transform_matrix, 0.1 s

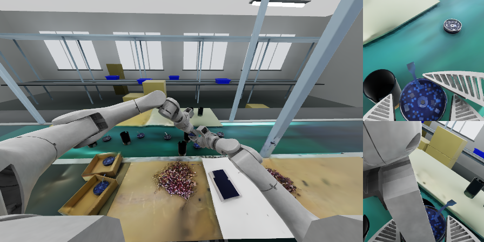R 468 -62 131, 84 38 -38, 53 -73 43, 62. L 474 -54 132, 48 -41 -78, -65 -76 -1, 78. Base. Camera -121 26 573, 87 0 -50, 0 -100 0
right matrix: 0.114 0.528 0.842 0.468 0.564 -0.732 0.383 -0.062 0.818 0.431 -0.381 0.131; gripper: 0.062
left matrix: 0.588 -0.655 0.475 0.474 -0.514 -0.756 -0.406 -0.054 0.625 -0.005 -0.781 0.132; gripper: 0.078
base: 0.000 0.000 0.000

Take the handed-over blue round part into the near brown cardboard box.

right matrix: 0.116 0.528 0.841 0.468 0.563 -0.733 0.382 -0.062 0.818 0.429 -0.383 0.131; gripper: 0.022
left matrix: 0.588 -0.654 0.476 0.474 -0.513 -0.756 -0.406 -0.054 0.626 -0.005 -0.780 0.132; gripper: 0.077
